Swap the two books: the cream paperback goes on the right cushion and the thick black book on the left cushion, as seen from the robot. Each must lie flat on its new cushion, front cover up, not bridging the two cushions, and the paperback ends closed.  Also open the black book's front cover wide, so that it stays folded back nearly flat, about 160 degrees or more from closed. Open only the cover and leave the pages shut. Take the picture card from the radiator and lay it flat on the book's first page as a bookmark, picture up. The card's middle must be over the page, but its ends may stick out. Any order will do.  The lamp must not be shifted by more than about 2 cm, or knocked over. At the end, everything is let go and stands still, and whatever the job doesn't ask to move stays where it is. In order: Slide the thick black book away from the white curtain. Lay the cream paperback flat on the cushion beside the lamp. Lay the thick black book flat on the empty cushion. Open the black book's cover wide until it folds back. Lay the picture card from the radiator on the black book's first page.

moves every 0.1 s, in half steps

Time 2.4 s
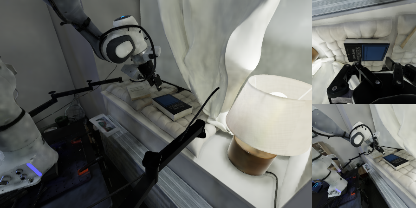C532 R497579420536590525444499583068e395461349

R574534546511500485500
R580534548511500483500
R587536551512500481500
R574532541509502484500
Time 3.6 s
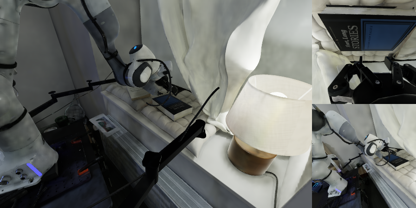C532 R521594437553576537443499582063e419477369

R543510527506500490500
R538508524506502492500
R533504520506502492500
R532502517503502493500
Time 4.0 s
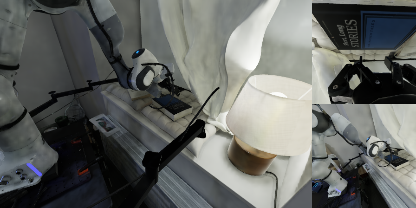C532 R525596439555574539443500582063e422481372

R529502519503502493500
R529502519505502493500
R524500514505502493500
R520498510504502495500
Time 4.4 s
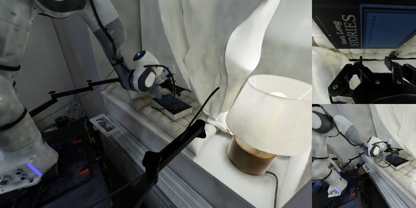C532 R527597441556572540442500582063e423484374

R517496507
R516492504
R514492504
R514492504
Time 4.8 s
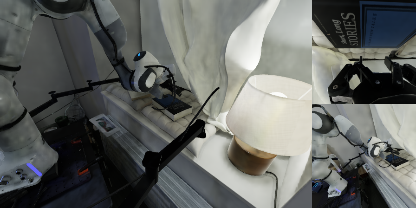C532 R528597441557572540443500582063e424484374

R510494502
R506498502
hold
hold
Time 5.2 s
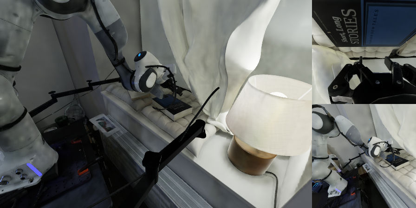C532 R529597441558571540443500582063e424485375

hold
hold
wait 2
R514518508
R525536519
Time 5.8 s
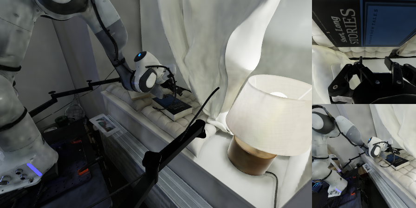C532 R530597442558571540443500582063e425486376

R538554529
R545566534
R549570538500498500500
R551570539
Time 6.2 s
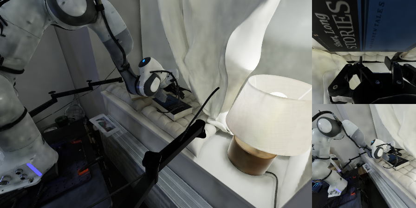C532 R534606446558571540443501582063e429493379

R539550527
R524530514
R500514496500500504500
R479506483497500507500
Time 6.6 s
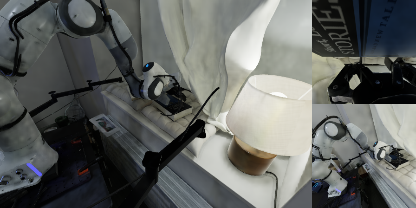C532 R538610448559570540443501582063e432499382

R464504472495500511500
R450506464494500515500
R437506454491500516500
R429508447490500518500
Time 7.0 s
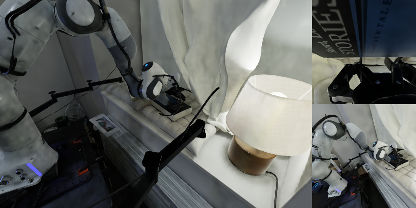C532 R535610447558571540443500582063e431497381

R422508444488498519500
R418510442487498521500
R415510443485498520500
R415512443485496522500
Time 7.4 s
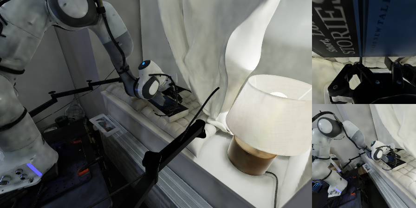C532 R530610442555575537444499583063e429492379

R417512444485496520500
R420512447485494520500
R427512452486494518500
R439510459488494514500
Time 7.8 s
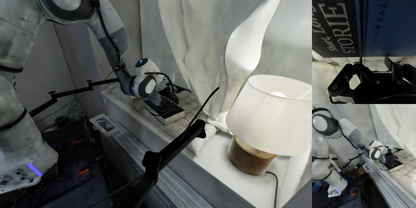C532 R524611438551578535444499583063e427488376

R444510462488496512500
R445510464488494512500
R445510464488494512500
R445510464488494512500
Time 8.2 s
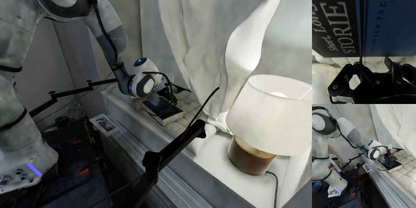C532 R522611436550580534444499583063e426486375

R445510464488494512500
R448510468488494512500
R454510470489494511500
R457510473491494511500
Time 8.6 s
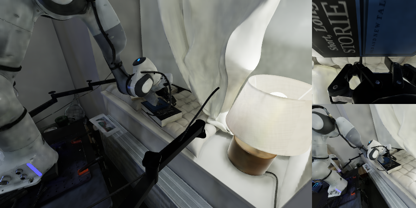C532 R520611435549581533444499583063e425485374

R461510475492494510500
R462510476492494510500
R464510477492496510500
R466510477492496510500
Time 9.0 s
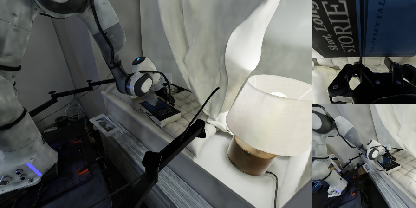C532 R517611434547582533443500582063e424484373

R475508483493498506500
R485506489
R495504496
hold
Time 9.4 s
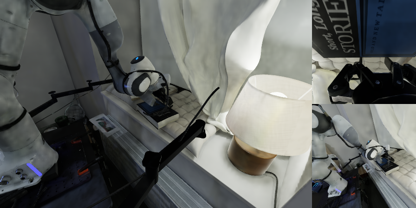C532 R514612431544584531442500582063e423482371

R505502504
R507500505
R507500505
R507500505
R507500505
R507500505
R507500505
R507500505
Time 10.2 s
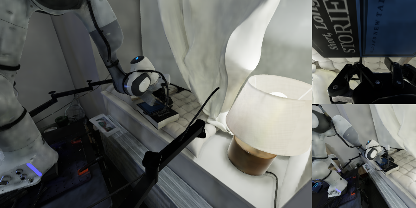C532 R514612431544584531442501582063e423482372

R507500505
R507500505
R507500505
R507500505
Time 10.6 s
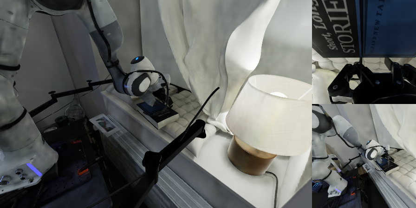C532 R514612432544584530442501582063e423482372

R507498503
R506496502
R506494502
R508454506
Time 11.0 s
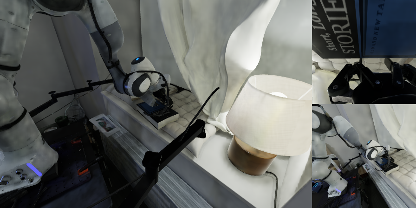C532 R514613432544584530443501582063e423482372

R511414509
R497398527500502504495
R480394544496506509495
R458422560495508513494
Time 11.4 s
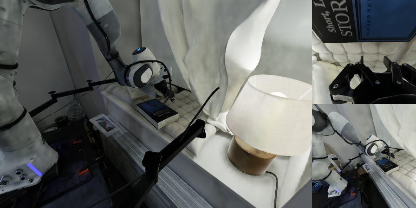C532 R516602437544585530444500583058e419478370

R444452572493510517500
R439478579492510518500
R457492556493508512500
R465496553493510512500
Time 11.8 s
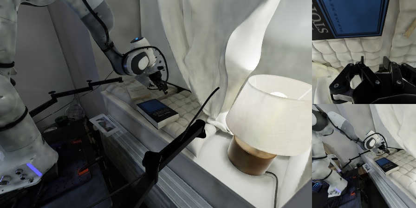C532 R507598449538589526448498585056e413476373

R470498552491512511500
R464500565490512513500
R473500556493510512500
R472502562493510512495
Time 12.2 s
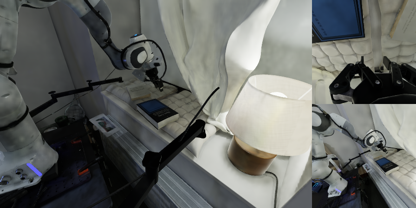C532 R501598458534592520452498588055e411477377

R471504564493510512495
R466504572490512513500
R472502562493508512500
R470502568493510512500
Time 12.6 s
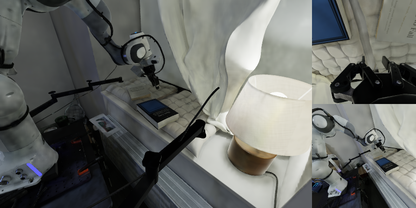C532 R495599467529594516457499590051e409480382

R469502569492510514500
R468502573491512516500
R473502565493510512500
R477502560494508510495
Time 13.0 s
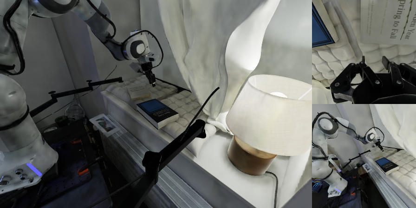C532 R489599477524597511461499592050e409484387

R481504551494508510495
R484502543496508509500
R488500538496506509500
R491500531497506507500
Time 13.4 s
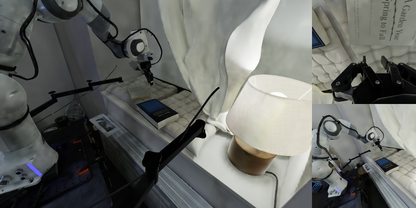C532 R486599484520598508464499593046e409487391

R494500526497504507500
R495498522498504506500
R495498517496504505500
R495498517496504505500
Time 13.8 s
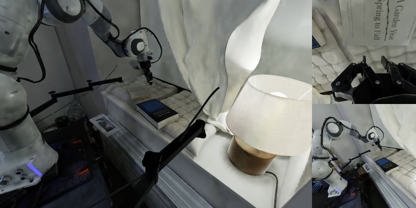C532 R484600487519598507465500594046e410490393

R493496517498504506500
R496496514498504506500
R500496506
R504496502
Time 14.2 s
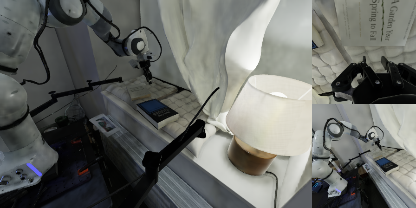C532 R483600489517598506466500594046e410491394

R503496499
R503496497
R503496497
R503496497
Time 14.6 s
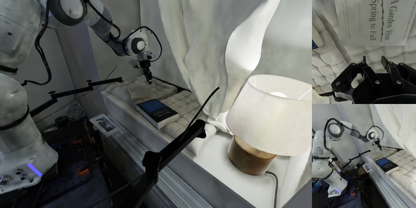C532 R483600489517598505467501594046e410492394

R503498499
hold
hold
hold
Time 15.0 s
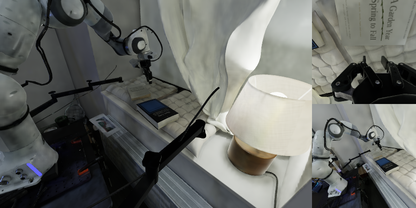C532 R484599489516599505467500594046e411492394

hold
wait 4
R502516501
R503536503
R505552504
